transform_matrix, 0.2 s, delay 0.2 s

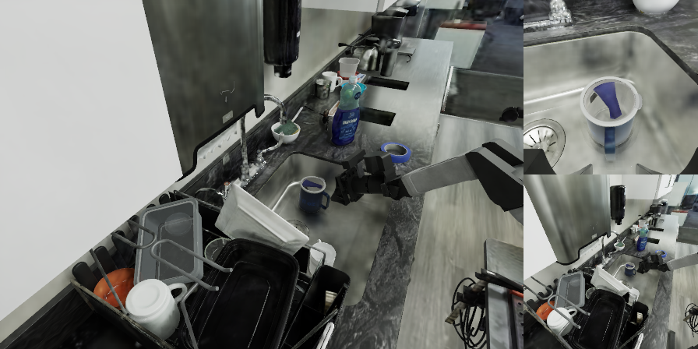R 571 -275 107, 83 -24 -50, -28 -96 -1, 47. Camera 420 497 784, 40 -68 -61, -87 -49 -2
matrix: 0.478 -0.283 0.832 0.571 -0.147 -0.959 -0.242 -0.275 0.866 -0.007 -0.500 0.107; gripper: 0.047

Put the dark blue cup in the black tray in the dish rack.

matrix: 0.477 -0.282 0.833 0.591 -0.147 -0.959 -0.241 -0.279 0.867 -0.008 -0.499 0.088; gripper: 0.034
